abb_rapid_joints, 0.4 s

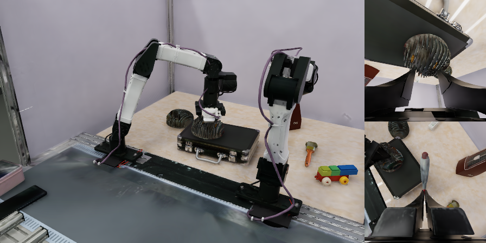R joints -2 82 65 -40 -47 -46, 336 -210 192, 41 72 -56, 86 -51 -4, 4. L joints -55 113 97 -76 -1 96, 253 27 125, 1 3 -100, -50 87 2, 60. Camera -836 -459 670, 79 44 -42, 49 -87 0
T_ROB_R: MoveAbsJ [-2.0,82.0,65.1,-40.0,-46.8,-45.8], vmax, fine, tool0;
T_ROB_R: g_MoveTo 4.3;
T_ROB_L: MoveAbsJ [-54.6,112.7,97.0,-75.8,-1.2,96.1], vmax, fine, tool0;
T_ROB_L: g_MoveTo 60.2;

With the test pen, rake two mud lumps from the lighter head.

T_ROB_R: MoveAbsJ [-2.1,81.6,65.1,-39.6,-48.1,-46.6], vmax, fine, tool0;
T_ROB_R: g_MoveTo 0.0;
T_ROB_L: MoveAbsJ [-54.6,112.5,96.9,-75.8,-0.6,96.0], vmax, fine, tool0;
T_ROB_L: g_MoveTo 19.4;
